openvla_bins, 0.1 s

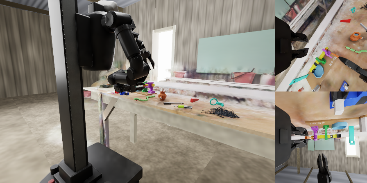R 55 -50 1212, 76 -11 64, 3 -98 -20, 12. L 134 -220 1317, 45 83 32, -87 32 38, 26. Camera 258, 0 -98 -18

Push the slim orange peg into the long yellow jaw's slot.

129 128 129 128 129 127 0 128 127 129 129 128 128 73
